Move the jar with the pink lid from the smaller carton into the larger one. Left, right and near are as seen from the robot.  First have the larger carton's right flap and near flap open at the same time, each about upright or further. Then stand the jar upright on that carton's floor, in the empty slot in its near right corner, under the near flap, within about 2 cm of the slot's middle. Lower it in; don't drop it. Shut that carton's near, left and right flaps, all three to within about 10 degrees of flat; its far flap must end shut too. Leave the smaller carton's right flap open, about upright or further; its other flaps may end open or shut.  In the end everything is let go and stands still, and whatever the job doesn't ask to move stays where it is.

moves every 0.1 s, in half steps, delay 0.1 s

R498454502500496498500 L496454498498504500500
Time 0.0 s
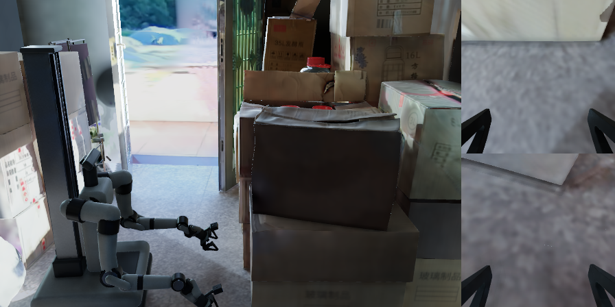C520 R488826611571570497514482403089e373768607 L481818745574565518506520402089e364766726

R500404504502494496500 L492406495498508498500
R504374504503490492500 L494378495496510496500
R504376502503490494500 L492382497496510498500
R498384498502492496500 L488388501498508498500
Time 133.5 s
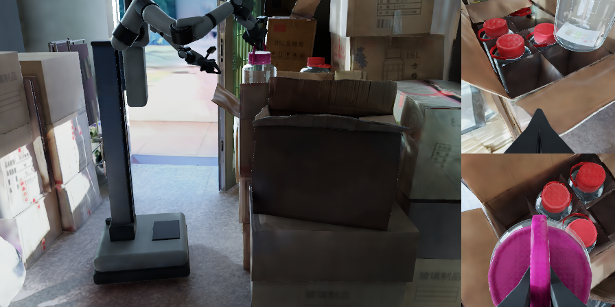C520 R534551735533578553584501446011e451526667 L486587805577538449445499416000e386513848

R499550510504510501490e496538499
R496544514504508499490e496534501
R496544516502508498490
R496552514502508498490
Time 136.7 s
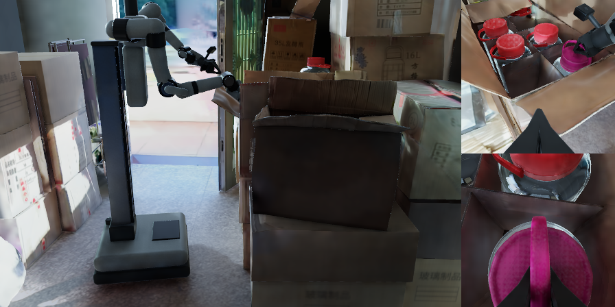C520 R535630733563577505512497401011e427587712 L486587805577538449445499416000e386513848

R487518533506496503490
R485524532506496503490e483504532
R484526530503494505490e483504534
R480526528505496505490
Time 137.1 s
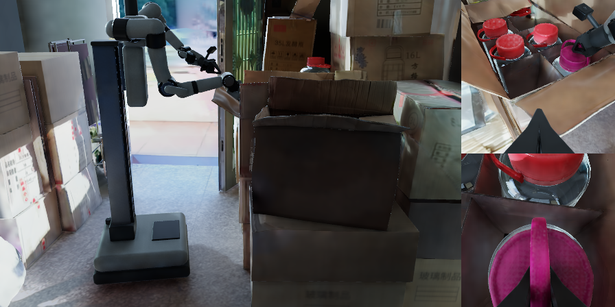C520 R537630734565576505511498401011e427587714 L486587805577538449445499416000e386513848

R476524527505496505490
R476524527505496507490
R476524527505494507490
R476524527505494507490
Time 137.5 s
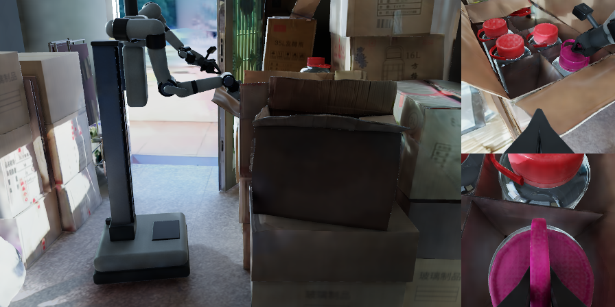C520 R537630734565575506511498401011e426587716 L486587805577538449445499416000e386513848

R477522521503496506490
R481520518503496506490
R484518514503496505490
R484518512501496504490
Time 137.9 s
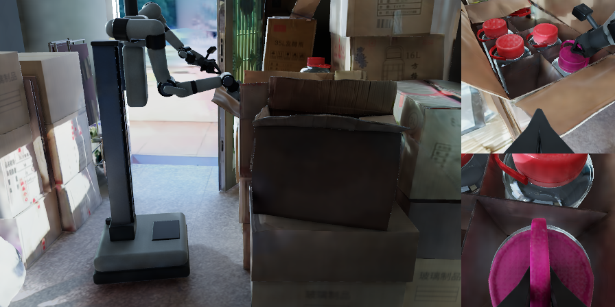C520 R536630735566575507511499401011e426587717 L487587804577538449445499417000e386513848

R486518512501498504490
R486516510501498506490
R487516508501498506490
R487516508501498506490
R487518508501498506490
R487518508501498506490
R487516508501498506490
R487518508501498506490
R487518508501498506490
R487516508501498506490
R487516508501498506490
R489514507501498506514 L490506499496508497500
R489510505501498506500 L478514495495514493500
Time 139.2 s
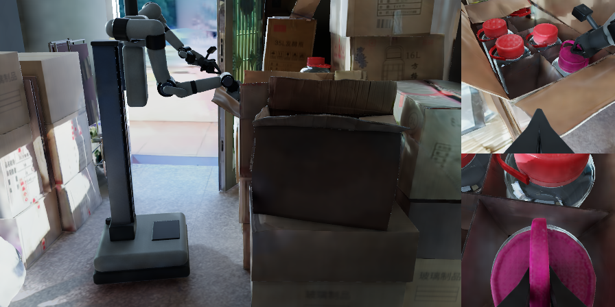C520 R536630735566575507512499401011e425588717 L486587804577537448444499417000e386513848

R492506503501498506511 L473524494495518493500
R503490496 L471524490493520495500
R508480513498498502500e509488523 L471524492493520495500
R510476532497496504500e517480535 L473520490493520493500
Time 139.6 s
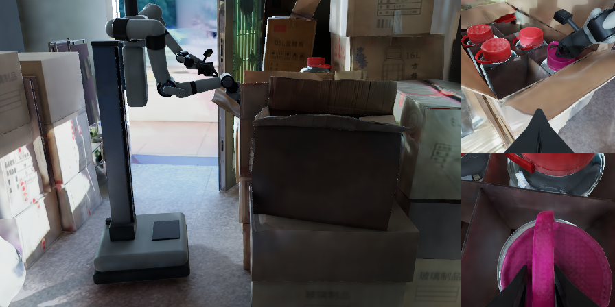C520 R534633737563578509513500401023e426587718 L481591804572531438435498424000e386516848

R512478544499496506500 L475520491493518493500
R508486546499494508500 L475520491493518493500
R504496543497494508500 L473520488493520493500
R502504543495494507500 L473520490493520493500
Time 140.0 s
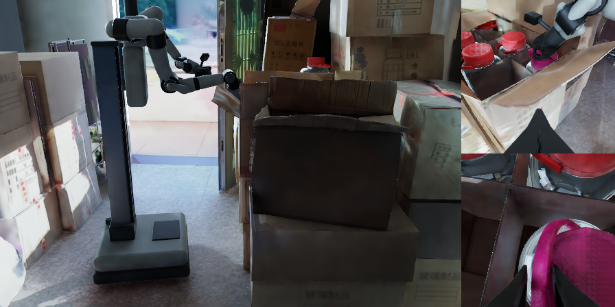C520 R534632745557581512517502402023e429584723 L476595802565525428426498433000e387521849

R500512540495492507500 L475520489493520493500
R497524540497492510500 L475522489493520493500
R486522530497492510500e505486519 L478520481493518493500
R473520521497494510500e492498515 L481518477493518493500
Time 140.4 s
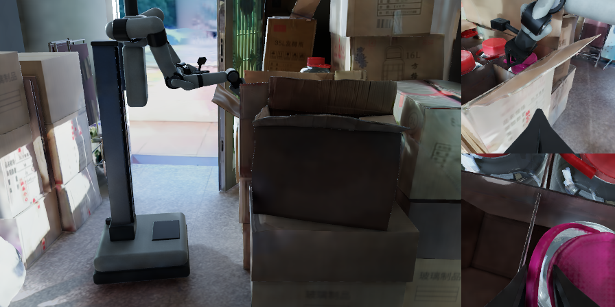C520 R536633754554583513523501403023e432580726 L471599801556518419418498443000e389527849

R461492503499496504500 L486514472493518495500
R452466495500496500500 L493512475494516497500
R455446490501498494500 L496508473494514497500
R479458491 L498502484497508495500
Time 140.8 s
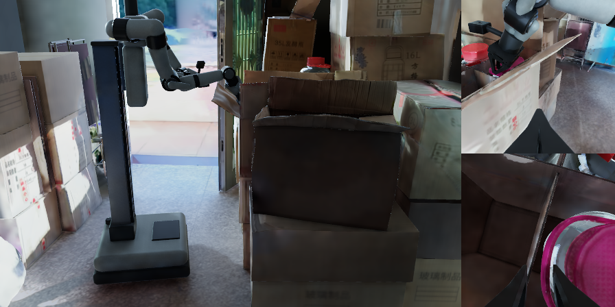C520 R528630756552584515526501403023e428583726 L468602796546513412412498453000e390533848

R488454486501494494500 L499504478495508495500
R483448477501486494500 L498510467494514497500
R489444478501488492500 L498508467494512497500
R499444476501480492493 L499508462492514497500
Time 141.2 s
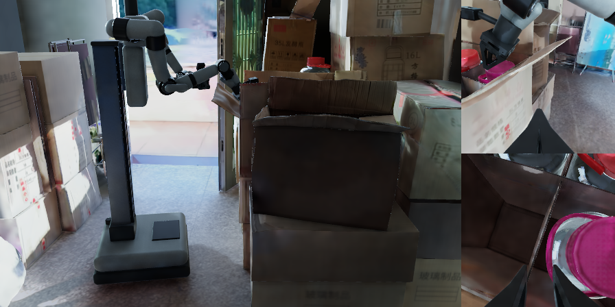C520 R524620755554581521532502405023e425587720 L468604792541508409409498459000e392538847

R508436473503470490493 L500512458492518497500
R517418462502464484491 L501514448491520495500
R518418460502464484495 L502514446491518495500
R512424459502466486494 L501508468494512497500
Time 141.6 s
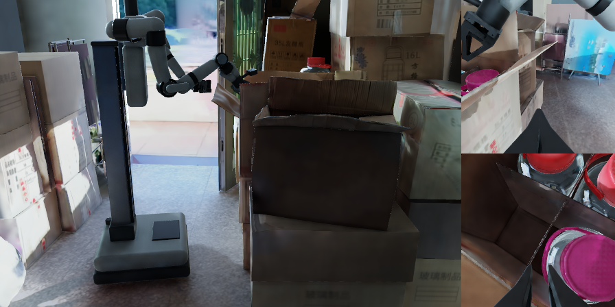C520 R524609752552577537553505415013e428586705 L468606784531502405405499469000e394545845

R514422458502466486500 L500502486
R516418458502466484500
R516416458502468484500
R515442468499482490500
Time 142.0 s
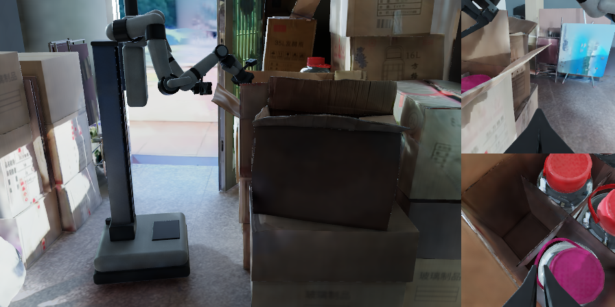C520 R525596746546572553572505431006e433580686 L468607780527500404404499473000e395549844

R511444467501484490494
R504434468507478491494
R508426455506480489500
R509426453506482489500
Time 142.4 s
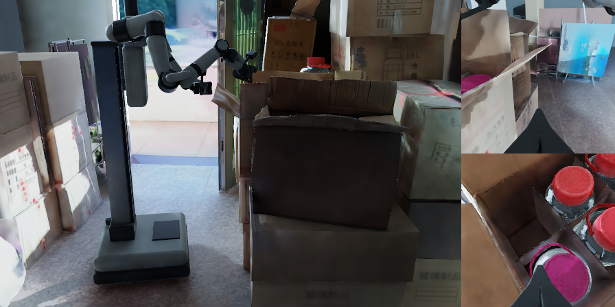C520 R525587741540567562582505442000e434575676 L468607781527500404404499473000e395549844

R502428456508480489500
R503430448506482489500
R500442439505486491500
R497456435505488491500
